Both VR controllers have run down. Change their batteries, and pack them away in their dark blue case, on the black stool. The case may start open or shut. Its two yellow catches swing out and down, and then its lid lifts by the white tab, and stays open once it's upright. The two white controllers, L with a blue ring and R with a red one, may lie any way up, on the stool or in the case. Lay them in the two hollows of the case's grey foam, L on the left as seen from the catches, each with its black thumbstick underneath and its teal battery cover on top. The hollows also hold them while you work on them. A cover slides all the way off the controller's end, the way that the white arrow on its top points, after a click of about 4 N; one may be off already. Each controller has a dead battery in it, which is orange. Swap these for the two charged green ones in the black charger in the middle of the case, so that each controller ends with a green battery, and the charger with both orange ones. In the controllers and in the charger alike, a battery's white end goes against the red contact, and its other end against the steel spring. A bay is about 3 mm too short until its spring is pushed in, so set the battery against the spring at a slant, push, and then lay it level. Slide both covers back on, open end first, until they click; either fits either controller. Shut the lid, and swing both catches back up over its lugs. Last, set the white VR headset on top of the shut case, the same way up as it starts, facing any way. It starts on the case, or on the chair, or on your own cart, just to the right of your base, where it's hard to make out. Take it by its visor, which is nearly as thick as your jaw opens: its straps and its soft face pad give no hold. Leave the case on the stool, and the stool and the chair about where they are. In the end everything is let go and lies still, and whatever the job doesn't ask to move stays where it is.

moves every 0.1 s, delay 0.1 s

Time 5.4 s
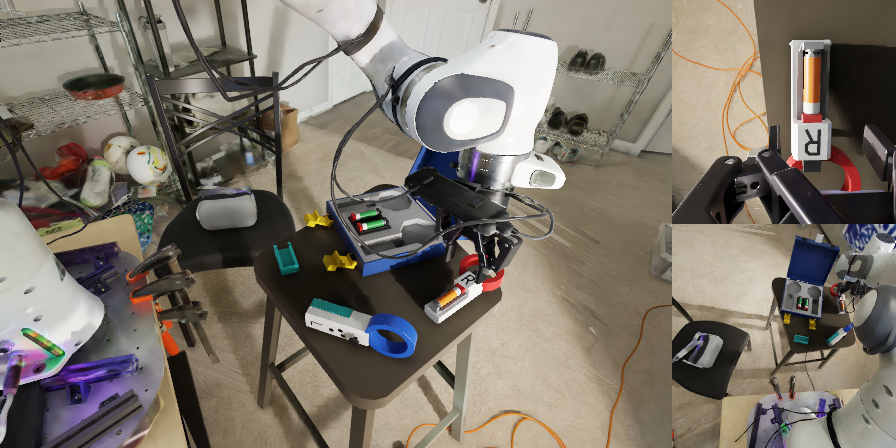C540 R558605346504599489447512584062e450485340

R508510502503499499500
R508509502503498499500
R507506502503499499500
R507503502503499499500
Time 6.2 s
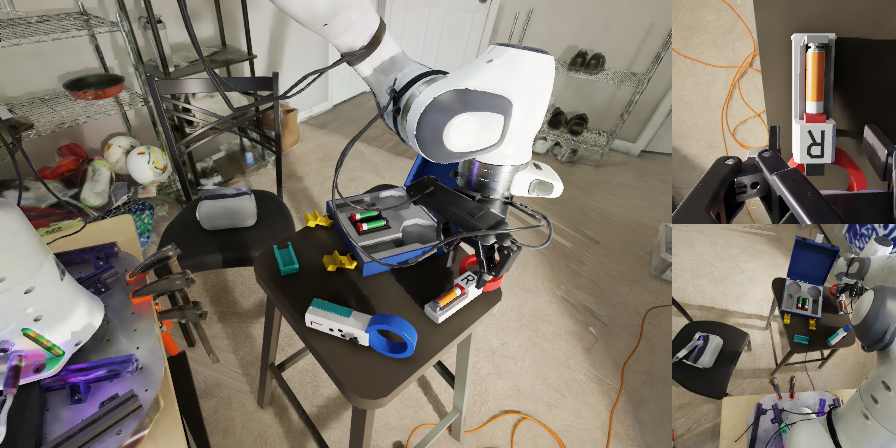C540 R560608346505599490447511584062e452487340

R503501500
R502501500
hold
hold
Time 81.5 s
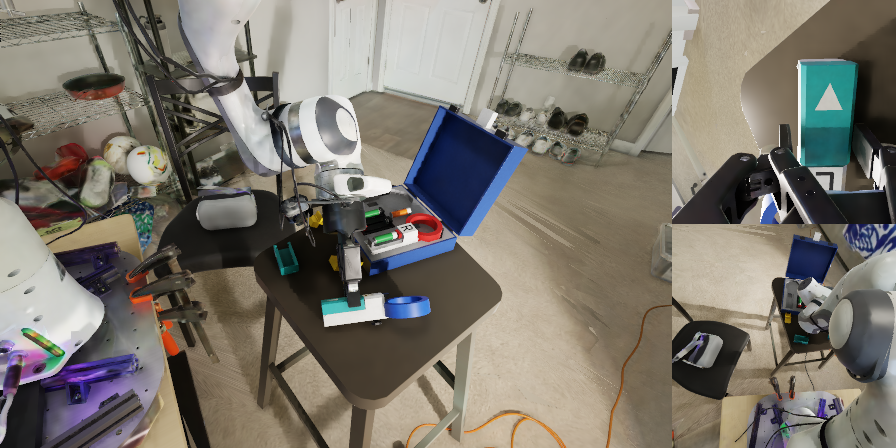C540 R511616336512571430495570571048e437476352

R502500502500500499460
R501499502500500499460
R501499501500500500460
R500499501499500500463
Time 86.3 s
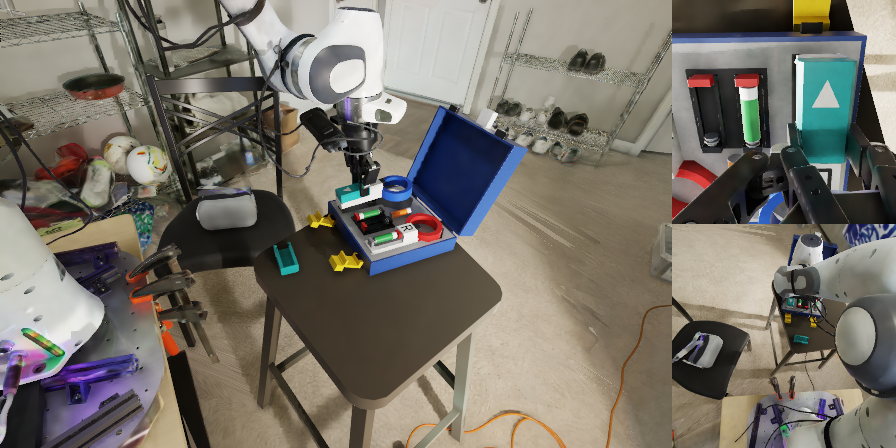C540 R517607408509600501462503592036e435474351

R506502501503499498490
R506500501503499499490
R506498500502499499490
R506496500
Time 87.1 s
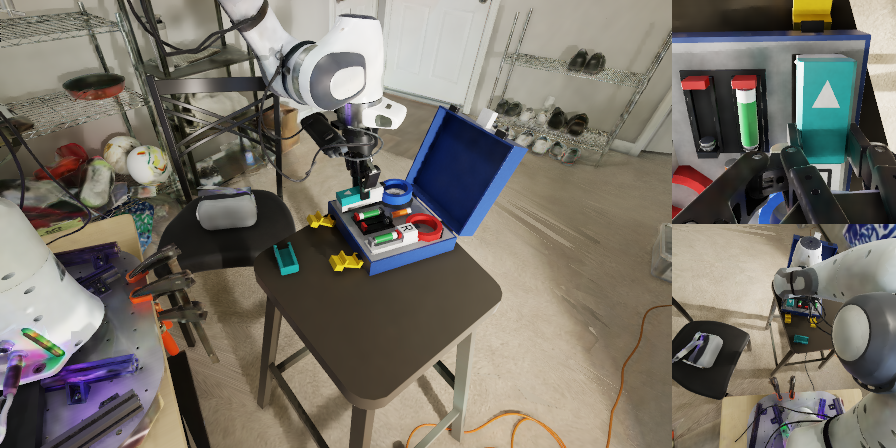C540 R518609409509600502462502592036e436475351

R503496500
R501497500
R498497499
R498498499
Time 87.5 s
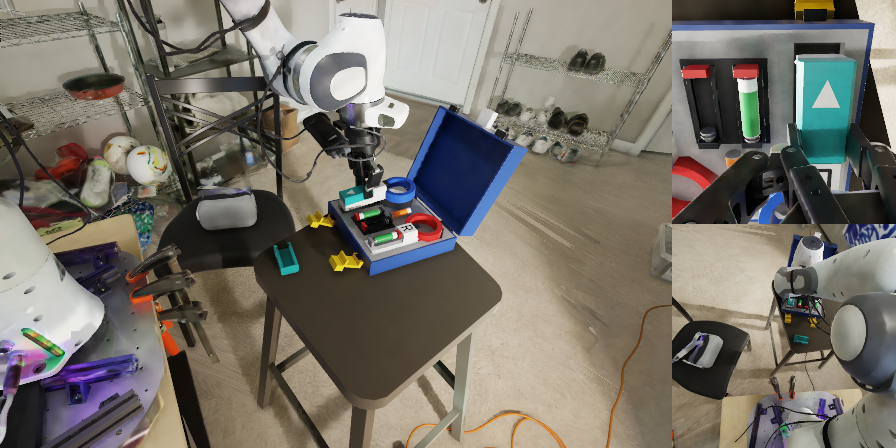C540 R520608409511599503461501592036e435475352

R497498498
R497498498
R497498498
R497499498
R497499498
R498500499
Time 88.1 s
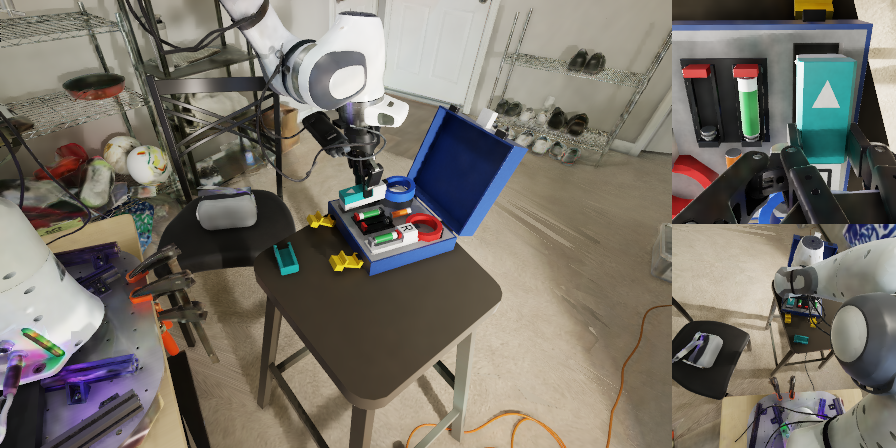C540 R519608409511599503461501592036e435475352

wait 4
R501502500
R500505500
R500507500
R500508500
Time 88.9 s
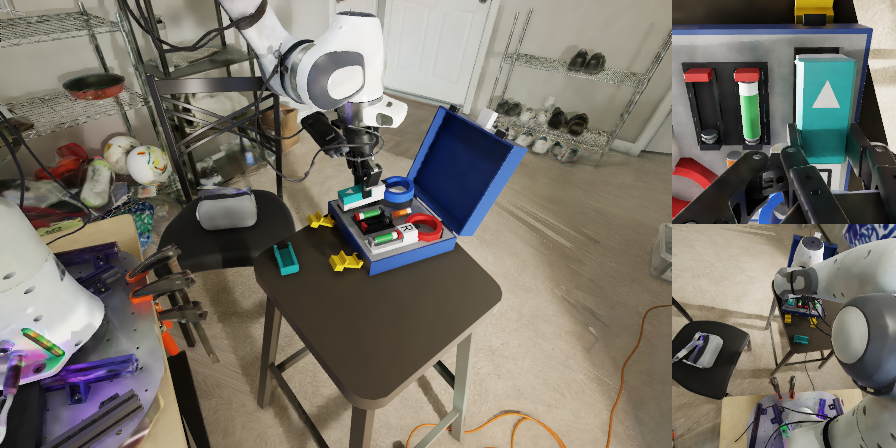C540 R519608409511599503461501592036e435474351

R499509500
R499509500
R499510500500501501490
R500510500
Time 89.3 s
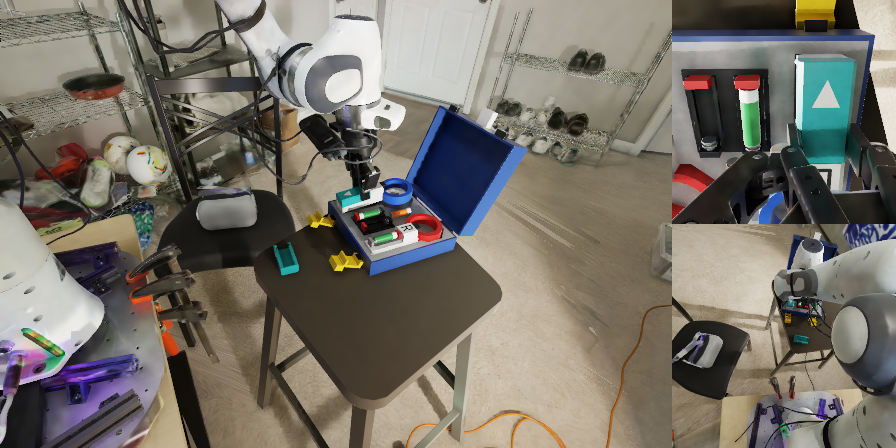C540 R518609408511599503461501592036e435474352

R501511501499501503490
R501513501499501504490
R502514502498501505490
R503514502497500506490
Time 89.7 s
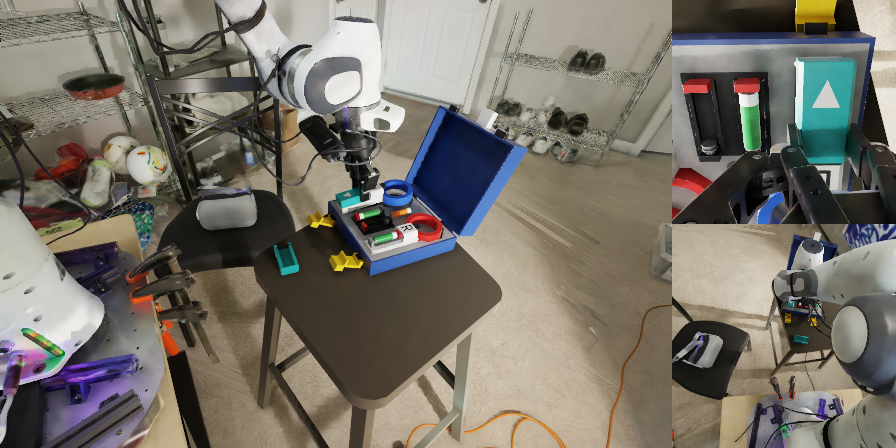C540 R518610408510599503461501592036e435475352

R503514502497500507490
R503514502497500507490
R503512502497500506490
R503510502498500505490
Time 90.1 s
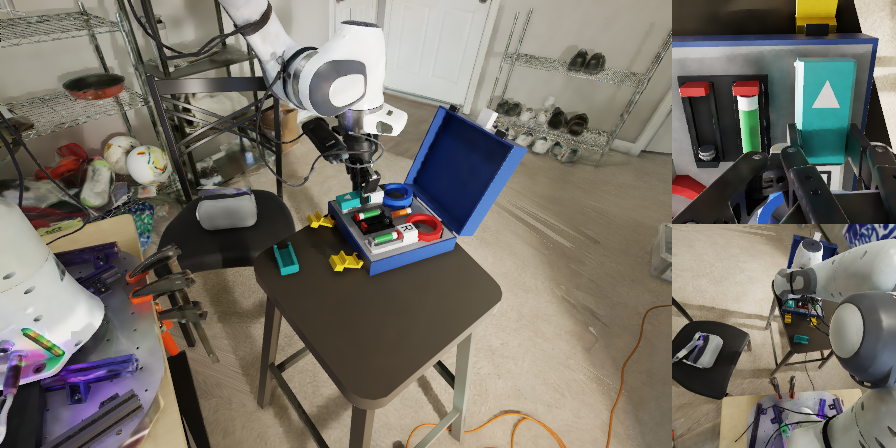C540 R518611408507600502462501592036e437476352

R502509502498500505490
R502508502498500504490
R502507502498500504490
R502507502498500504490
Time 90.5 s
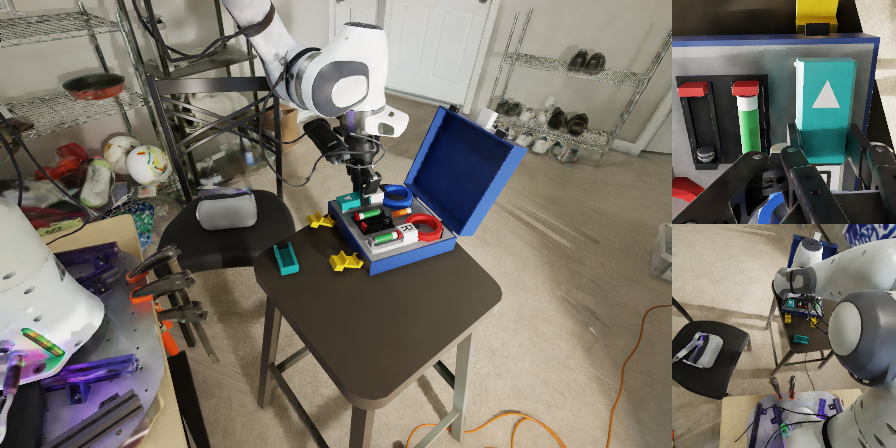C540 R518612408506600501462501592036e438477353

R501507502499499503490
R501506502
R501505502
R500504501
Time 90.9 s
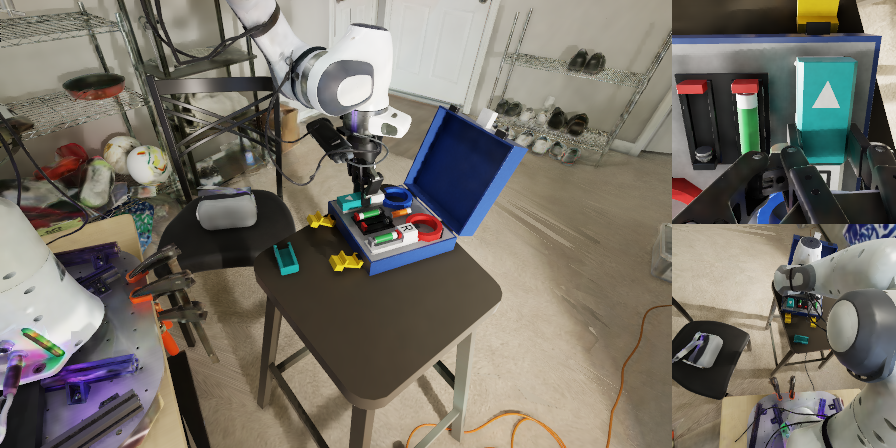C540 R519613408504600500461502592036e439478353

R500504501
R499504501
R499504500
R499504500
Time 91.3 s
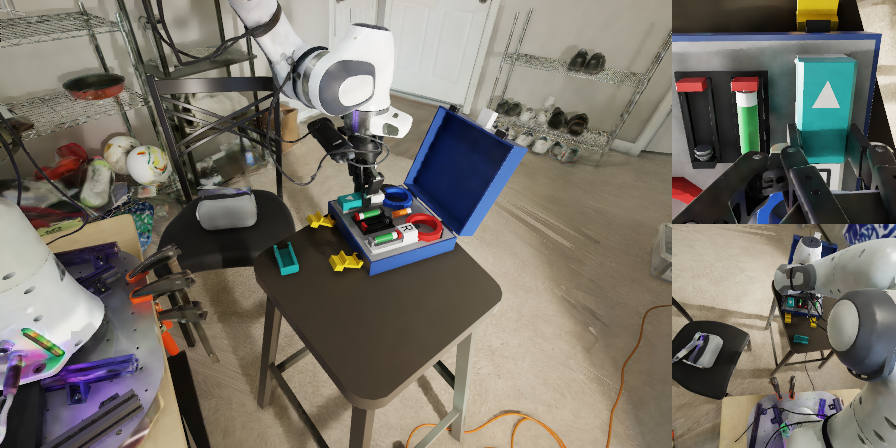C540 R519613408503600500461501592036e439478353

R497502499
R496500498
R494500497
R491500496
R488500495
R485500494
R477500490
R469500487
R461500483
R455500480
R453500479
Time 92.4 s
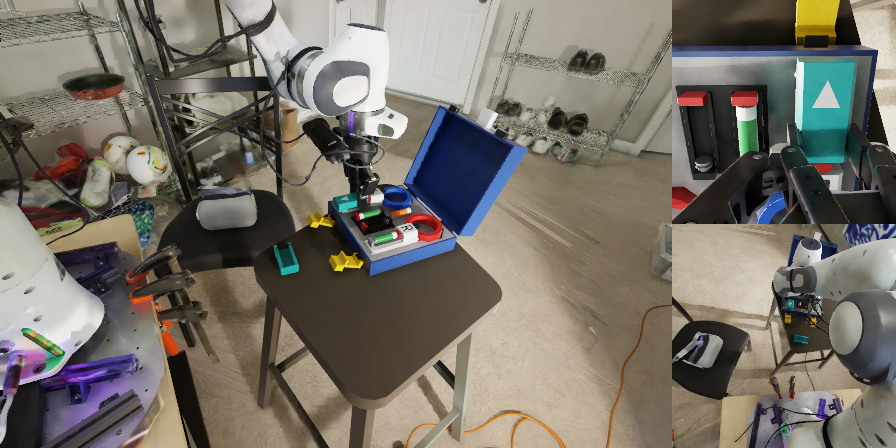C540 R514613407503600500460501592036e437476352

R453499479
R456499480
R459498481
R462497481
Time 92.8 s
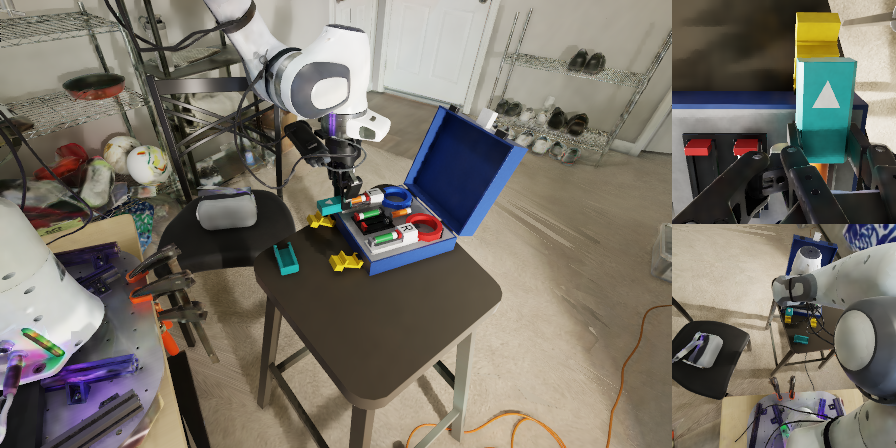C540 R505613403502600500459501591036e432472350

R464497482501503499490
R471494478501503498490
R480490476501503498490
R493486469501502497490
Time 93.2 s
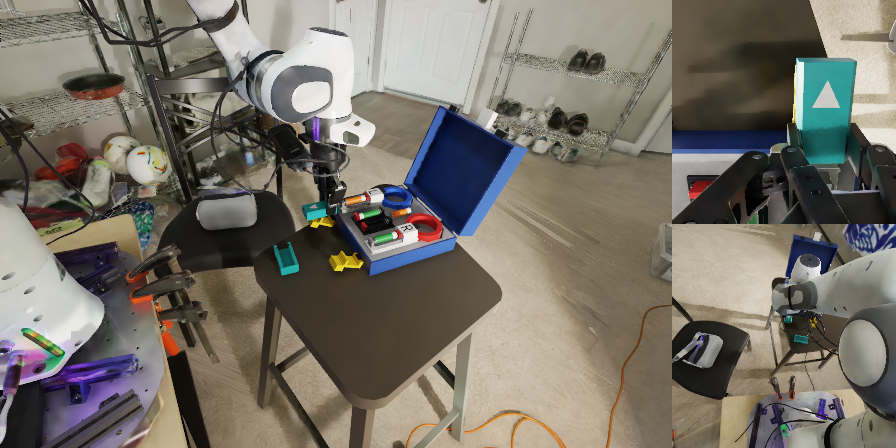C540 R497614399500600499460501592036e429469348

R503485463502502496490
R509486456502501496490
R513488452502500496490
R511490456501500496490
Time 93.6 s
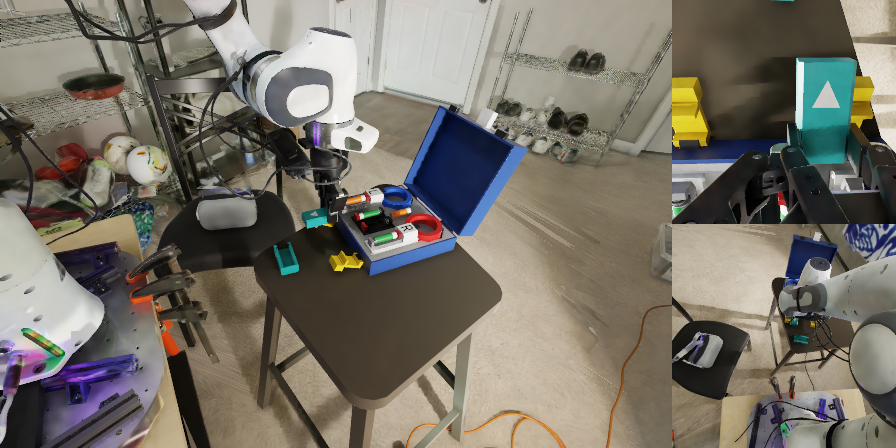C540 R501612389500600499461501592036e428468345

R512491456501500496490
R512491459501500496490
R510491463501500496490
R510492467501500496490
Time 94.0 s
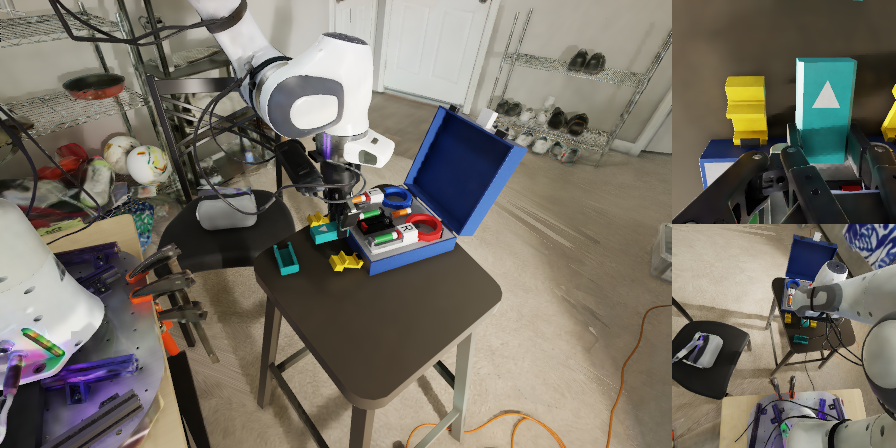C540 R506612377500600499461501592036e429467341

R509492472501500496490
R507492478501500496490
R508494484501500496490
R509495489501500496490
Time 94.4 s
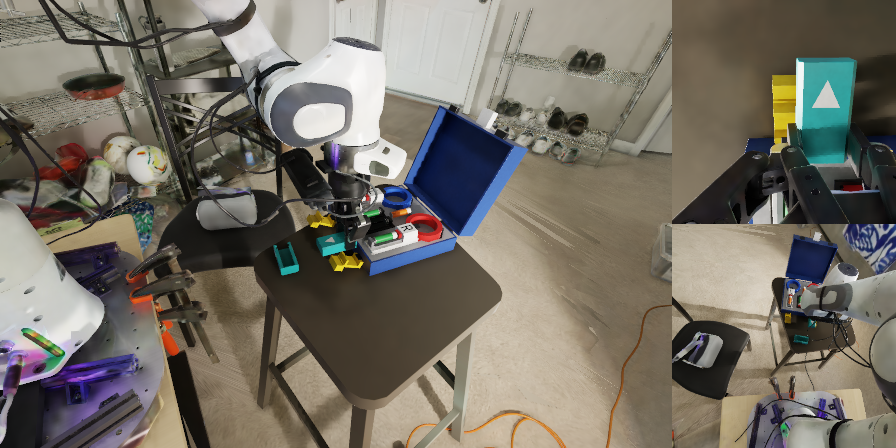C540 R509612370500600499461501592036e429467339

R510496492501500497490
R508496494501500497490
R509498496501500497490
R510499496
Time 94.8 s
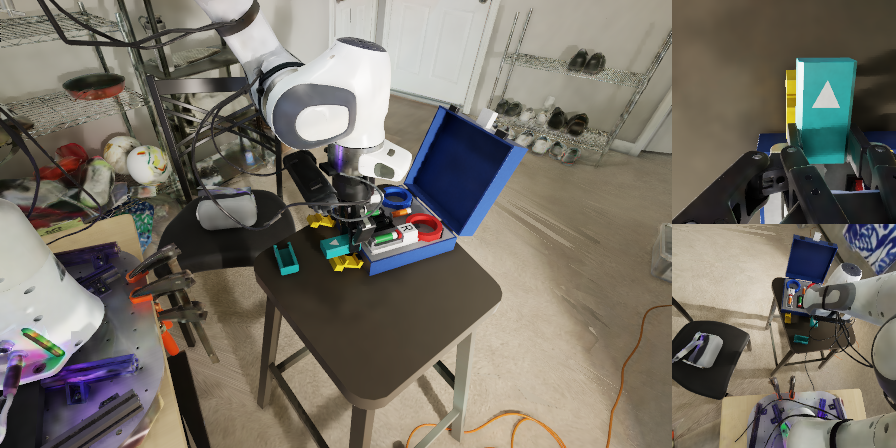C540 R511612369501600500461501592036e430467338

R511501497
R512501497
R510501497
R508500497
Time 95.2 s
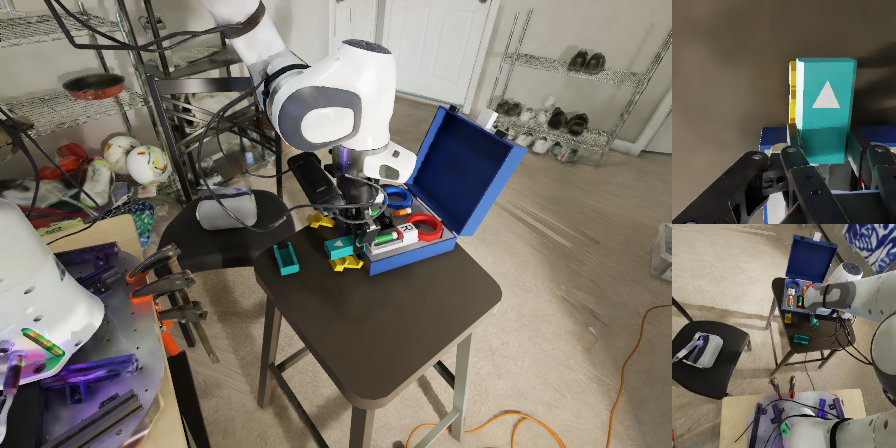C540 R513612369501600500461500592036e431468338

R505499496
R504497496
R503497496
R503496496
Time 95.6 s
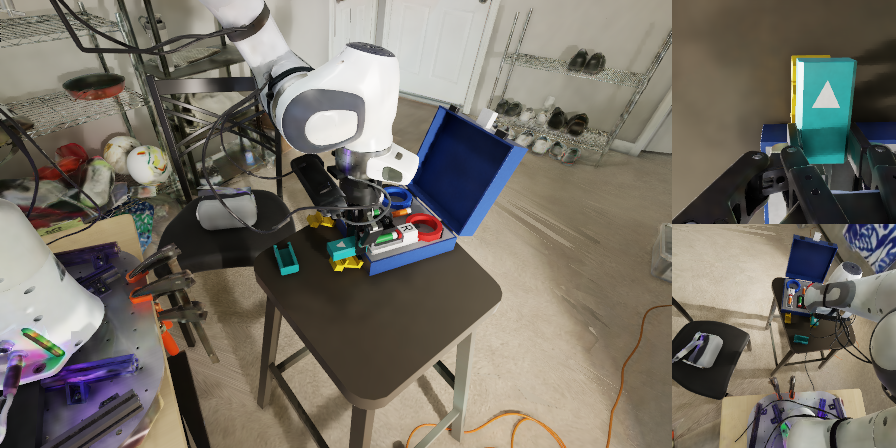C540 R514613369501600500461500592036e432469338

R502497497
R501497498
R499497499
R497498500
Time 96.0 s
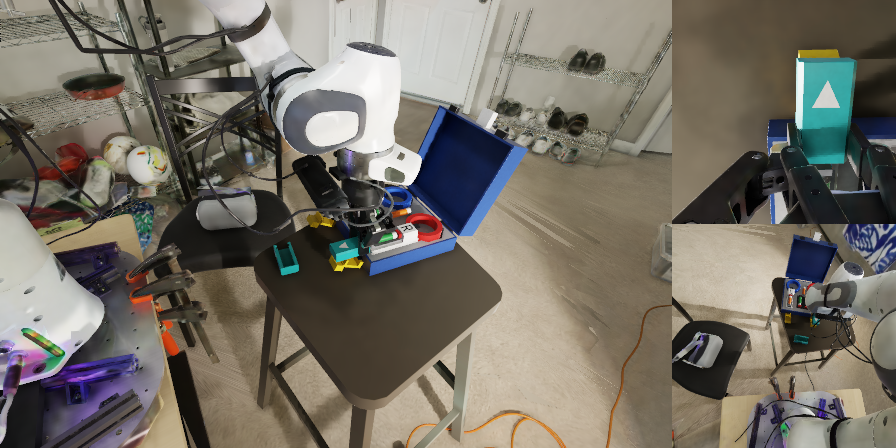C540 R515612368503600500462501592036e432469338

R496498500
R496498500
R496498499
R498498499
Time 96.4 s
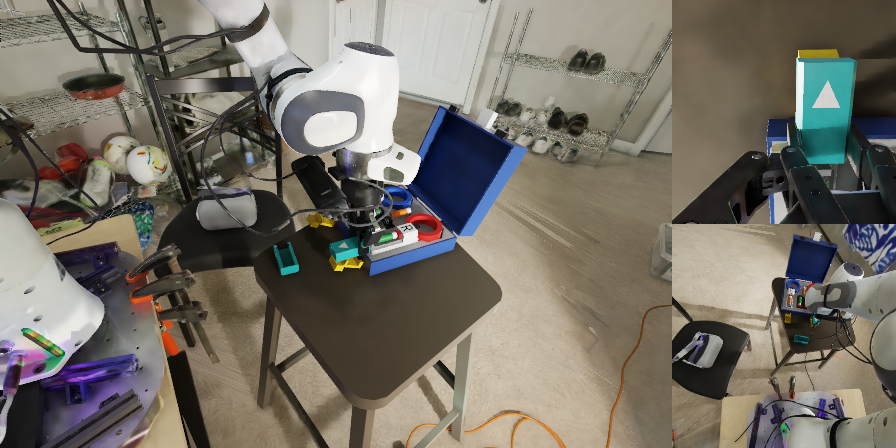C540 R515612368503600500461501592036e432469338

R499499499
hold
hold
hold
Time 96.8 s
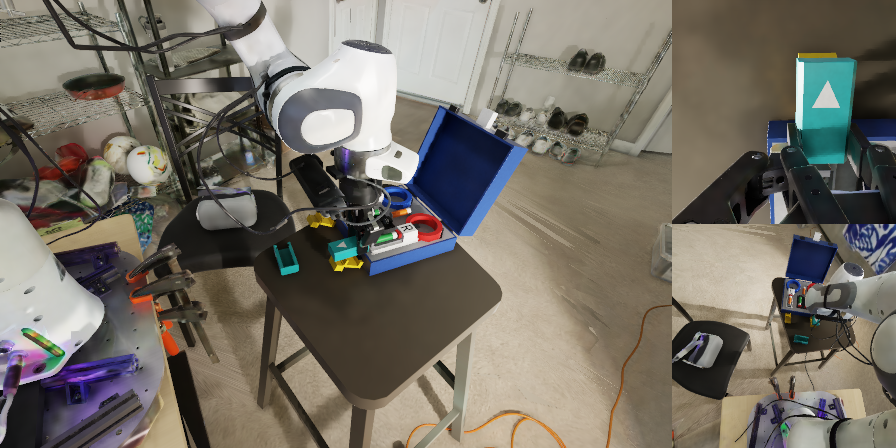C540 R514612368503600500461501592036e431468338

hold
R503500501
R505500502
R507500503
R509500504
R511500505
R513501505
R512503505
R511506504
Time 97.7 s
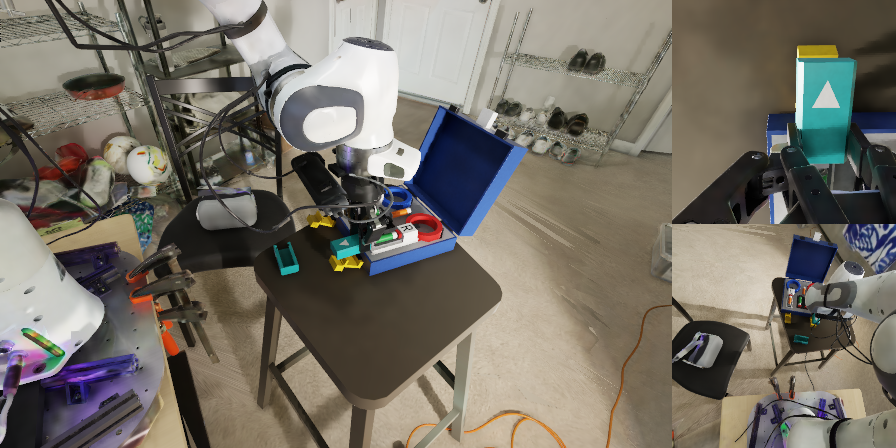C540 R516611369505600501461501592036e431468338

R509509504
R509510503
R508509503
R508508503
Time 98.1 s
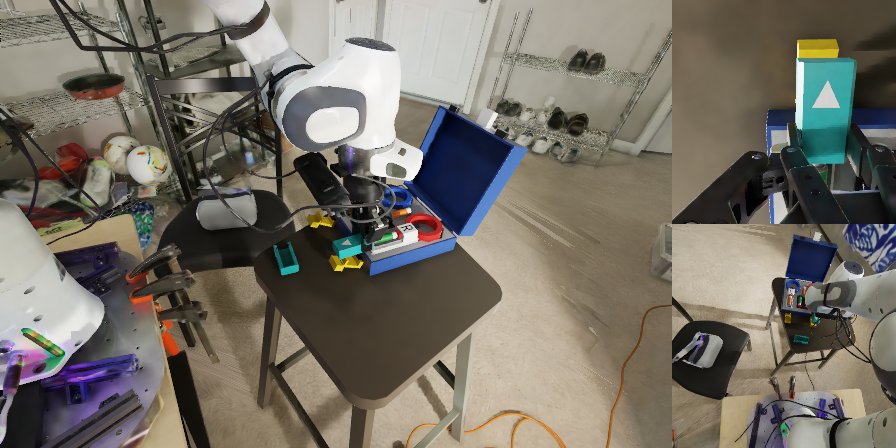C540 R516611369504600501461501592036e432469339

R507507503
R507506503
R507506502
R506505502
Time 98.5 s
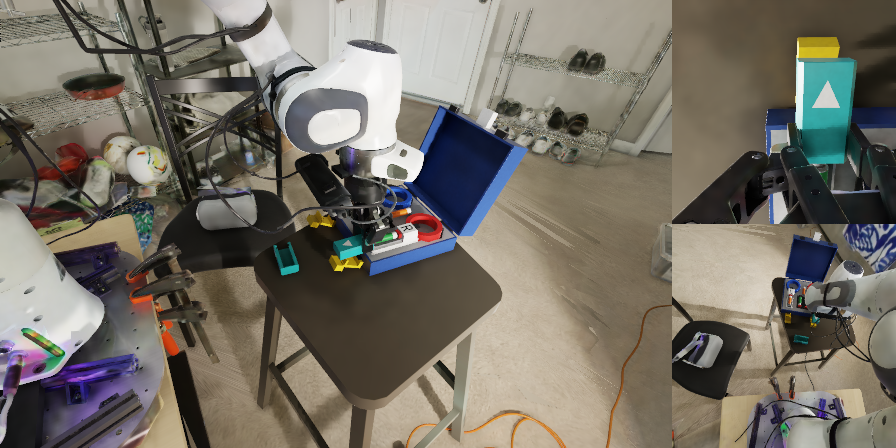C540 R517612370504600501461501592036e433469339

R504504501
R501502500
R499503499
R498502499
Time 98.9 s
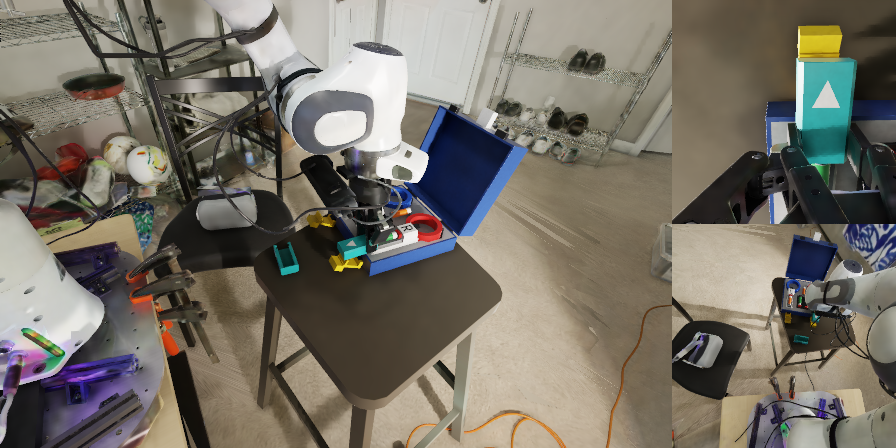C540 R519613370504600501461501592036e434470339

R498502499
R498502499
R498502499
R498502499
R500503500
R502503501
R504504502
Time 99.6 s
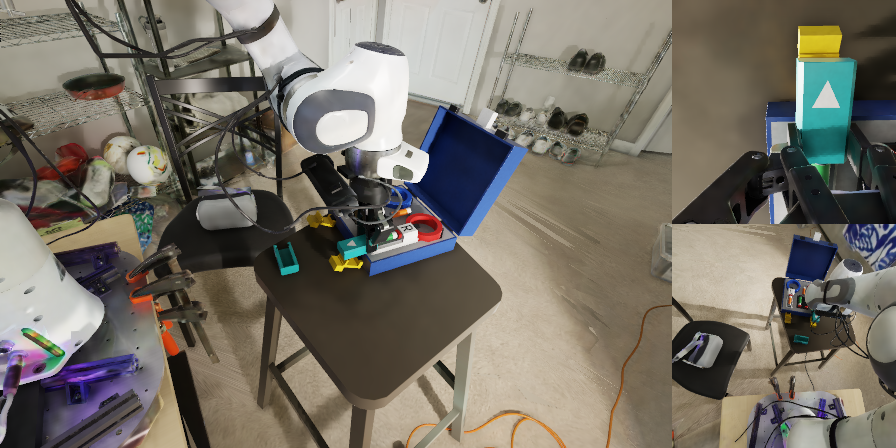C540 R519613370503600500461501592036e434470339

R506504502
R510503504
R513503505
R515502506
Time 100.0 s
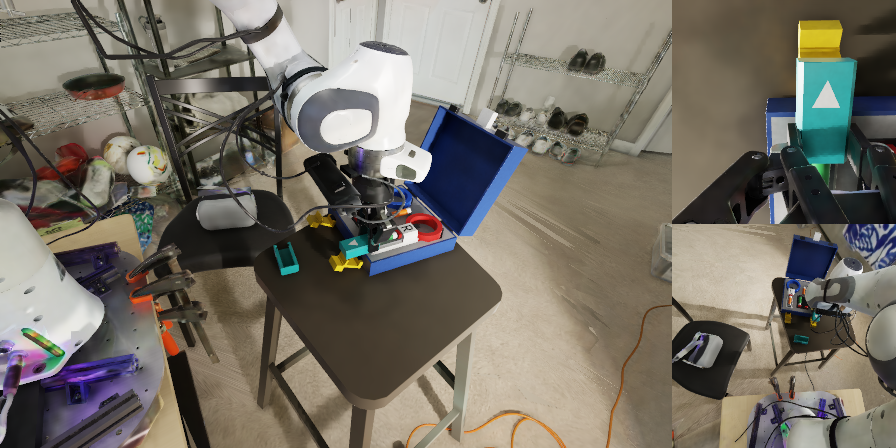C540 R521613371503600500461501592036e436471340

R516502507
R518502508
R521502509
R521502509
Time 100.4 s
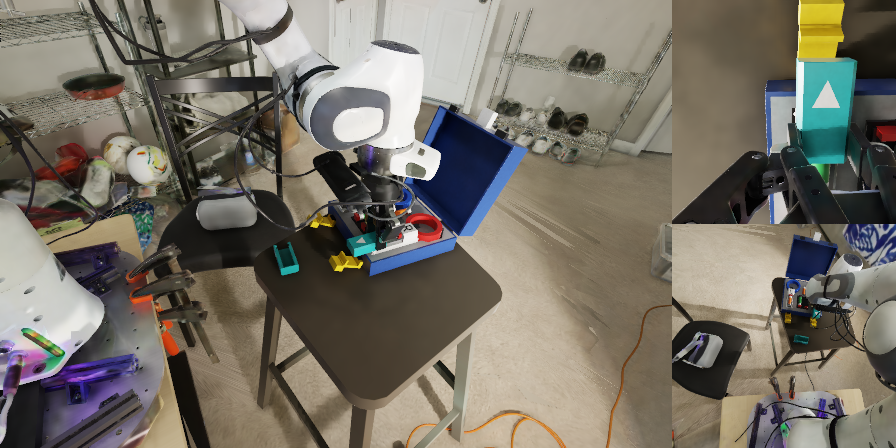C540 R525612373503600500461501592036e438473340

R521502508
R516501506
R513501505
R512501505
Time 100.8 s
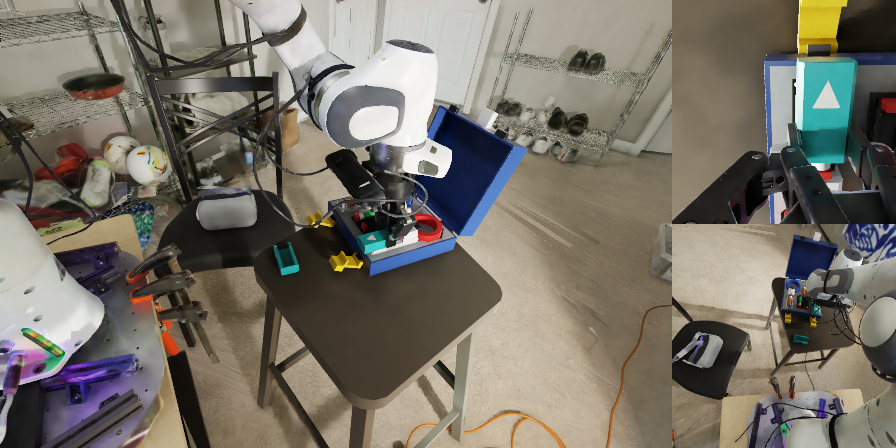C540 R530612375503600501461500592036e440475341

R511501504
R511501504
R510501504
R511501504
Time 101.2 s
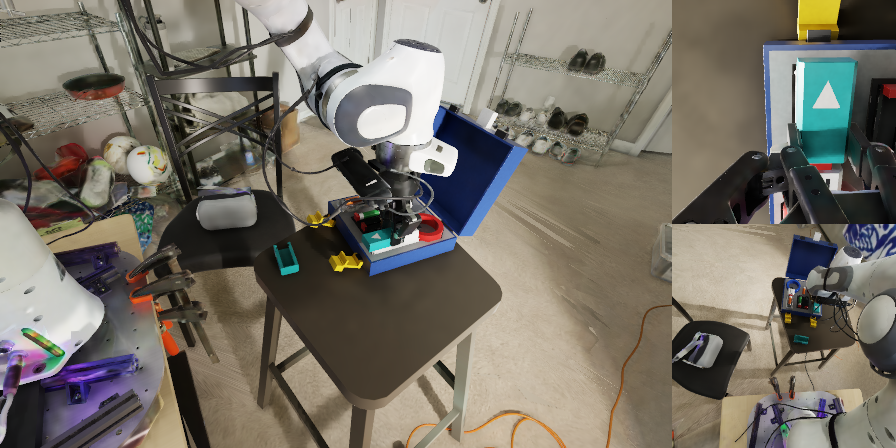C540 R532612375502600501461500592036e442477342

R512501504
R512501504
R510501504
R507502503
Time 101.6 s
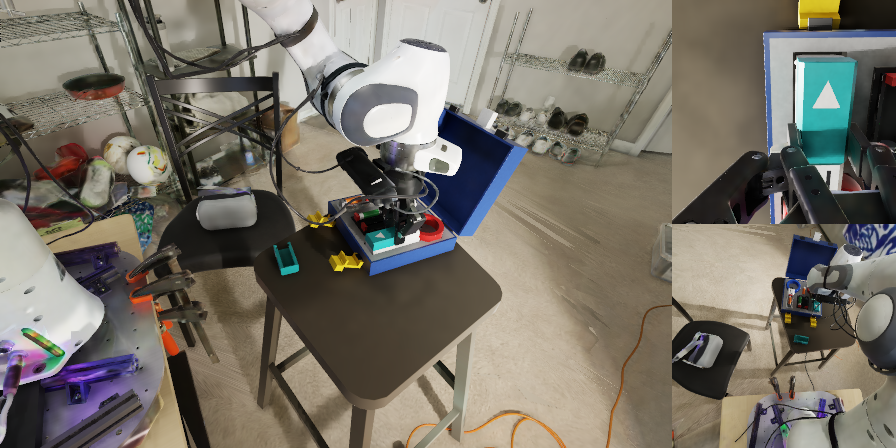C540 R533612376502600500461500592036e443478342

R506501502
R506501502
R506501502
R506501502
R506501502
R506501502
R503501501
R500500500500500500490
R500500500500500500514
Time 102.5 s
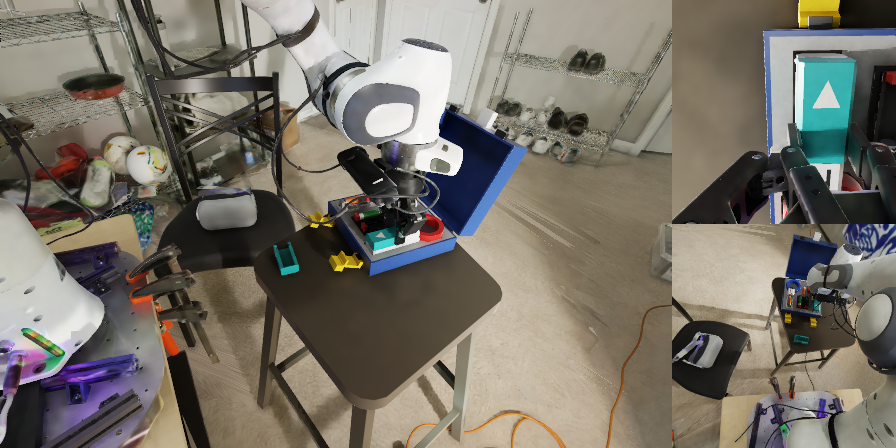C540 R533612376502600500461500592036e443478342

R500500500500500500514
R500500500500500500514
R500499500500500500508
R502496500
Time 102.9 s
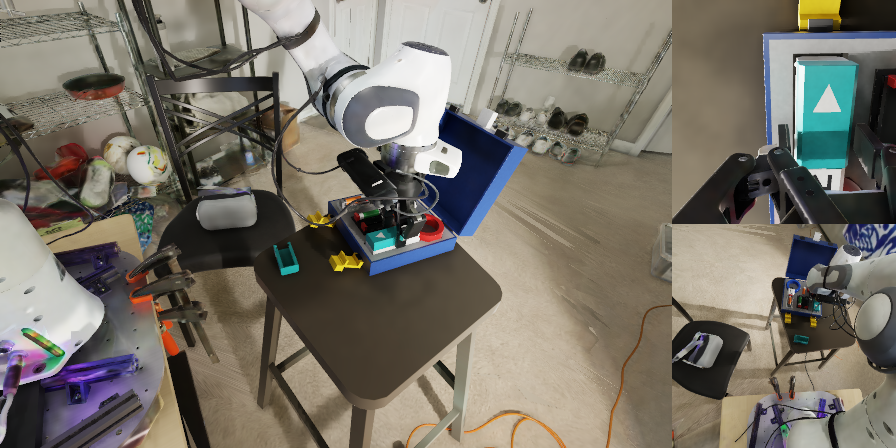C540 R533614376501600500461500592050e443478342

R502494500
R501494500
R499496500
R498497499
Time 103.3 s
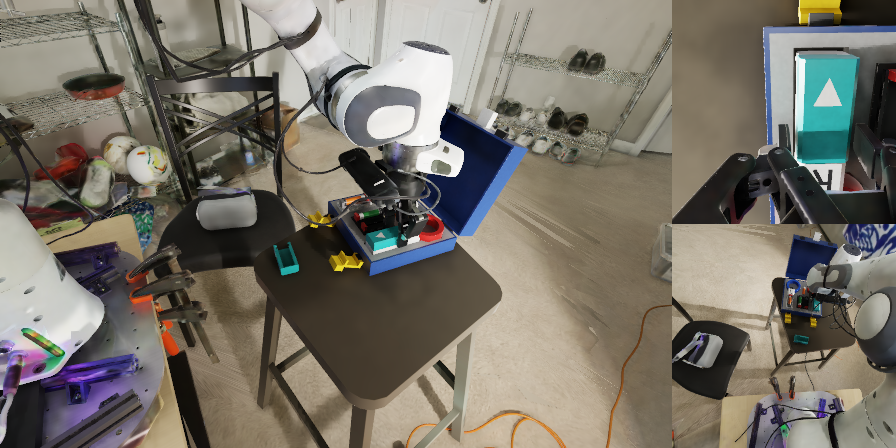C540 R534613376502600500461500592050e443478342

R497497499
R497497499
R497483499
R497469500
R490466512
R482469524
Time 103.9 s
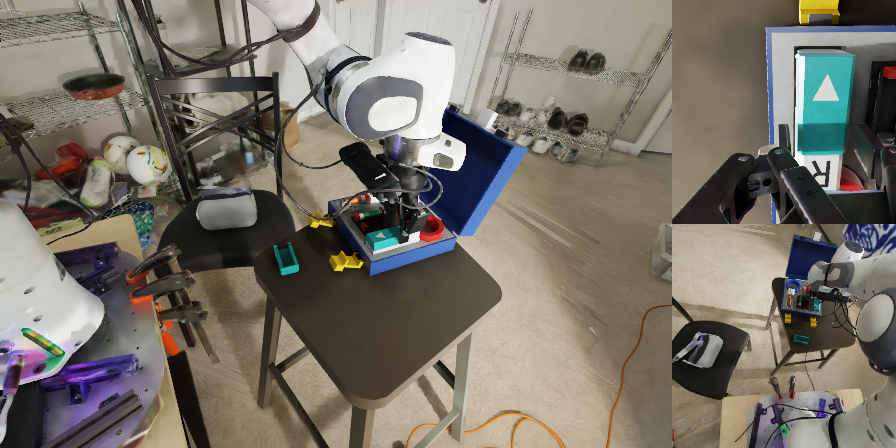C540 R534607377502600500461501592050e441476342

R482480524
R476492529
R473500532
R471503536
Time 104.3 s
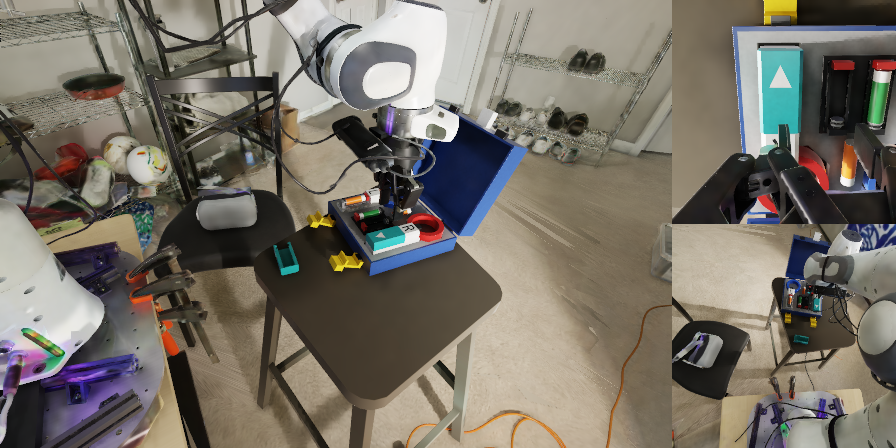C540 R529602385501600501461500592050e437473343

R470503540499500500472
R471502539499500500472
R474501535499500500475
R480501524499501500485
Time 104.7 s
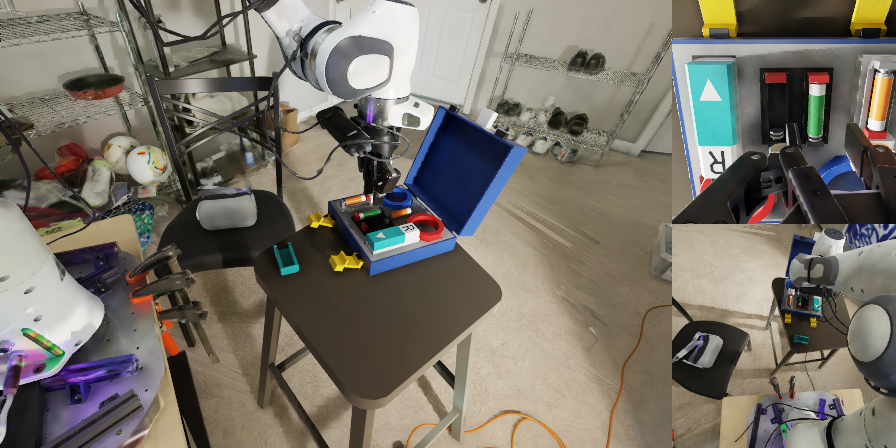C540 R521603398501600500460500592028e435473347

R483502518499501500494
R486503514
R487503513
R488504513
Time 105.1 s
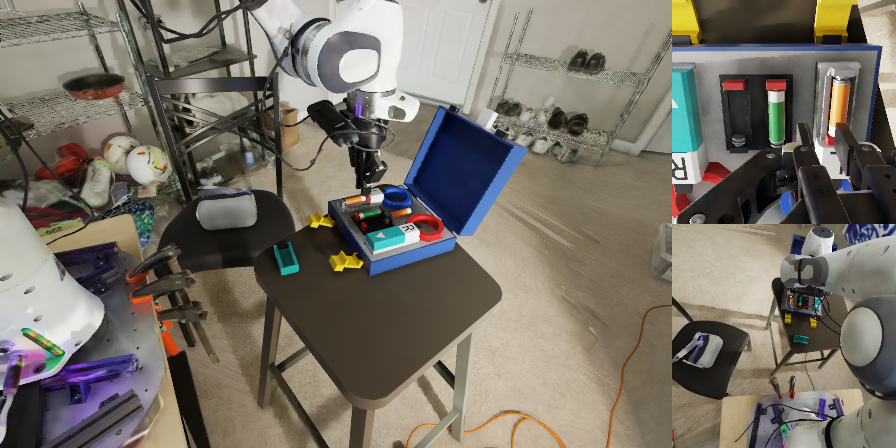C540 R517603404501600499461501592022e434473349

R490504509
R493507505
R495509502
R496512501
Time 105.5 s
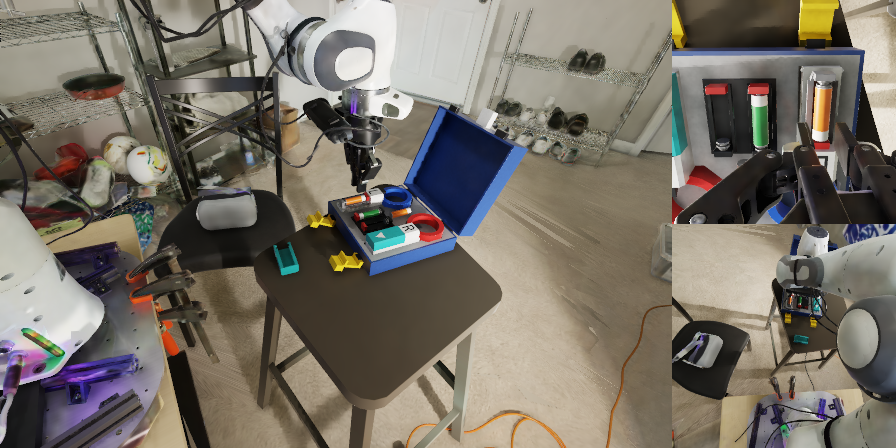C540 R516603406501600499461501592022e434473350

R497514502
R498516503
R499514504
R500512505
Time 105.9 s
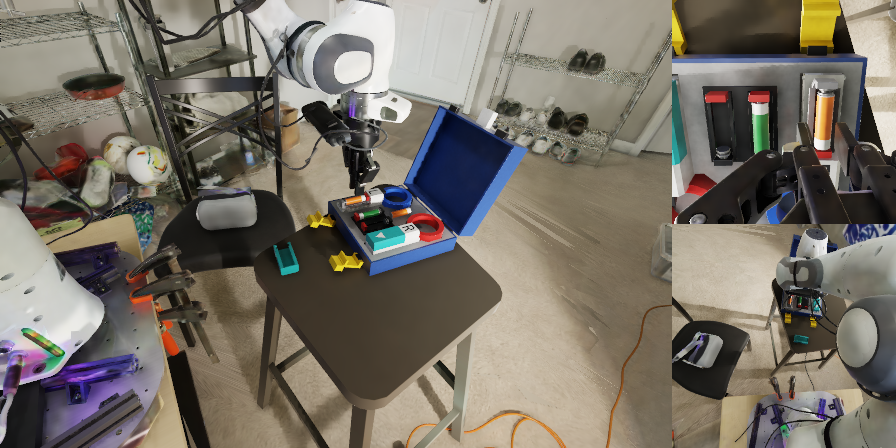C540 R515605405499600498461502592022e434473350

R501510505
R502508505
R502507505
R502505502
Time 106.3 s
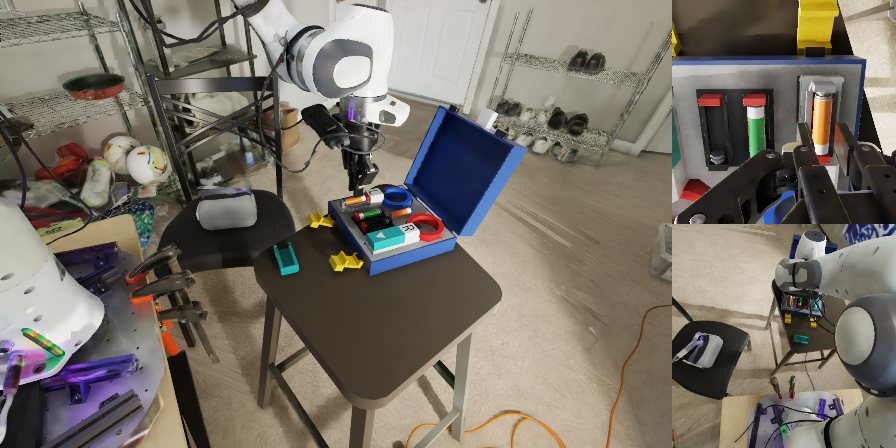C540 R514607407500600499461501592022e435474351

R502503500
R501501498
R501499498
hold
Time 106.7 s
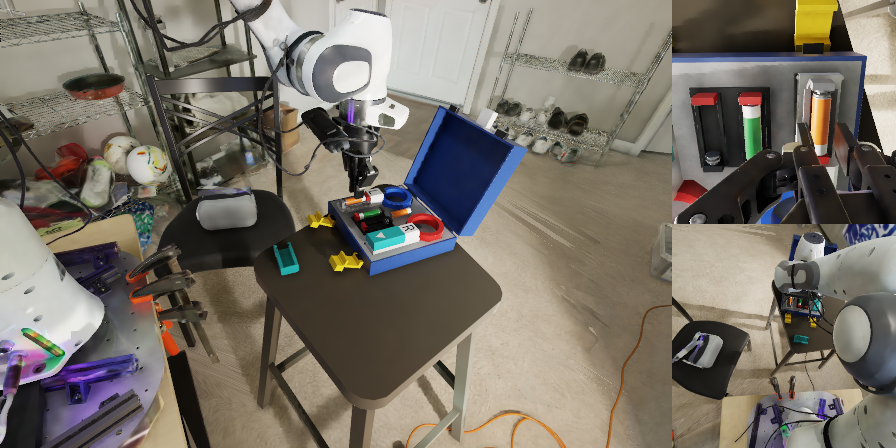C540 R515608407501600499461501592022e435475351

hold
hold
hold
hold
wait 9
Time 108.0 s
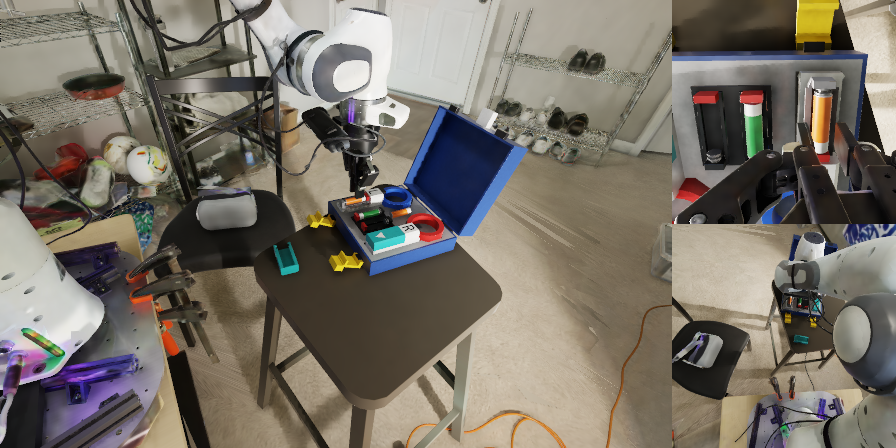C540 R515607407501600499461501592022e435475351

hold
R498502500
R498504501
R498506502500501500500
R499508502
R500509502
R502510502
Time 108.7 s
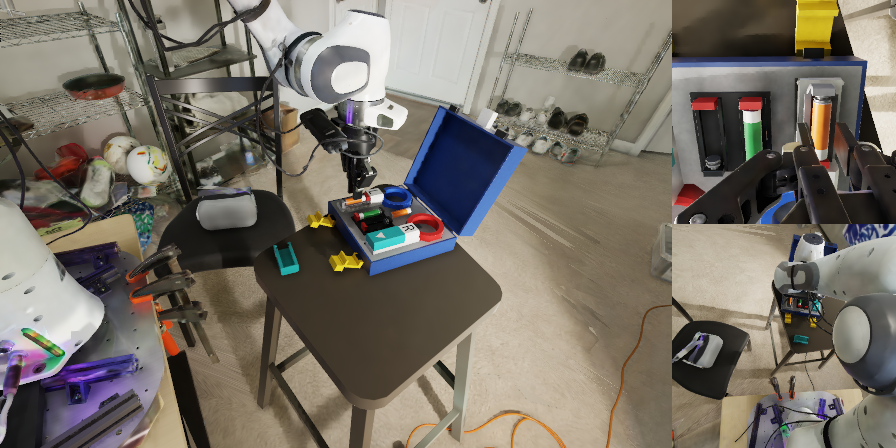C540 R514608406500600499461502592022e435475351

R503511503
R503513503
R504512504
R504510504
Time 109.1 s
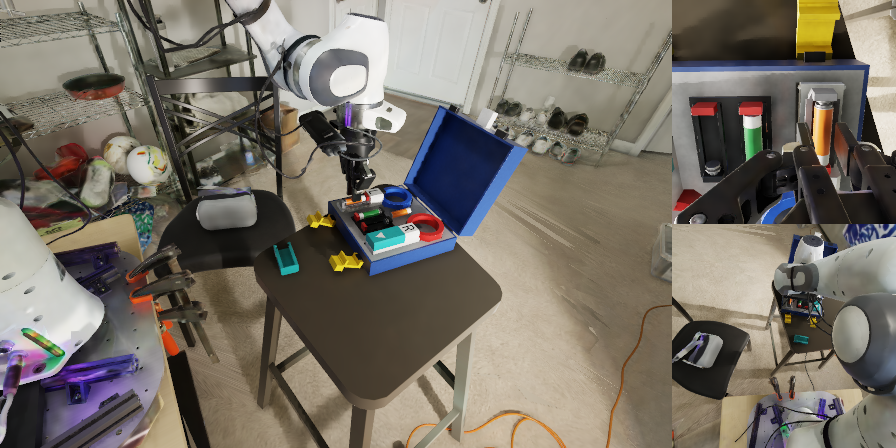C540 R513610406500600499461501592022e435475351

R504508504501501500478
R505507504501501500478
R505507504501501500480
R505507504501501500490
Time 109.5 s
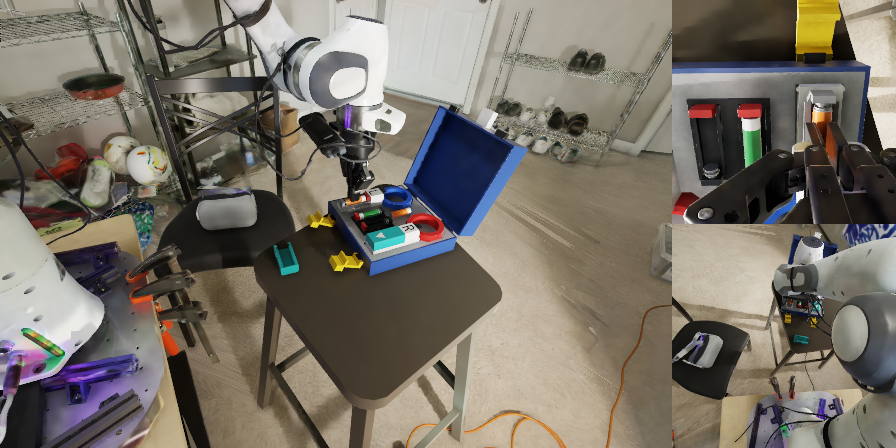C540 R514610406501600499461501592001e435475352

R504507503
R504507503
R503507503
R503507503
R503507503
R503507503
R503507503
R501507502
R500507502
R498507501
R496507500
R496507500
R496507500
R496504500
R496500500
R496497500
R496494500
R497486501
R498479501
R498480501
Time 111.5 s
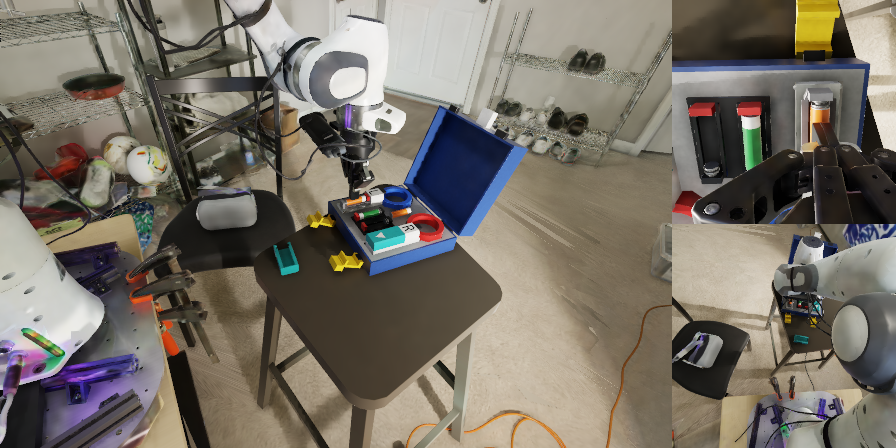C540 R514609406501600499462501592000e435475351

R496482500
R494487499
R493490499
R492491498
